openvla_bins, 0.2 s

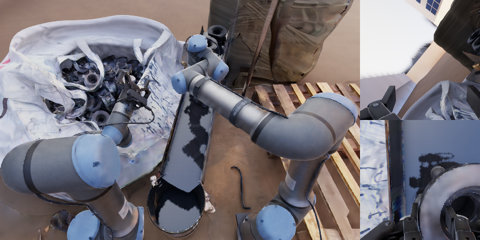R 76 -167 992, 3 42 91, 97 20 -12, 35. L -175 -202 812, 27 -87 40, 67 47 58, 88. Camera 1148, -2 -63 -78

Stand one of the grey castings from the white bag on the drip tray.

127 129 130 126 131 126 1 128 128 128 128 128 128 255
